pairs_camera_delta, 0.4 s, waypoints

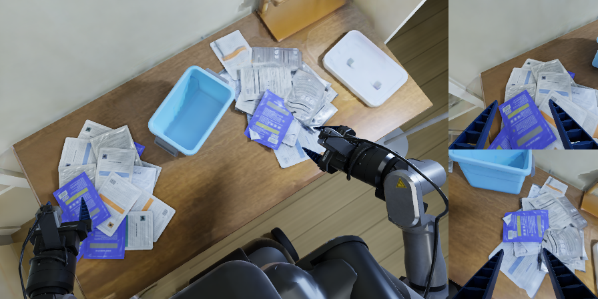R 238 -27 858, -54 -33 78, 48 -87 -3, 57. L -403 140 806, -22 -70 68, 97 -10 20, 75. Camera 1009, 0 -21 -98

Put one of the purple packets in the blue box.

R: position x=-14 y=+8 z=+37 rotation rx=+18.0 ry=+5.9 rz=-22.4 grip=-23 | L: position x=-18 y=+36 z=+18 rotation rx=-0.2 ry=-13.7 rz=+26.5 grip=-41
